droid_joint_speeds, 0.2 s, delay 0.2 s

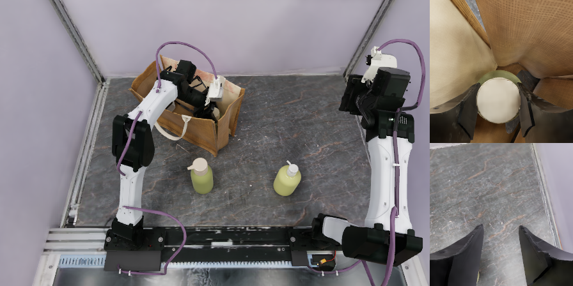R joints -12 68 82 -44 -1 0, 332 -371 348, 85 -16 -50, -18 -98 0, 43. L joints -20 128 116 -59 51 72, 427 34 151, -8 -81 -59, -99 15 -7, 47. Camera -171 18 979, 50 2 -87, 0 -100 -2

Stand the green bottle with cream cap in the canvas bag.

[0.00, 0.00, 0.00, 0.00, 0.00, 0.00, 0.48, 0.00, 0.01, 0.00, 0.00, 0.00, 0.00, 0.98]
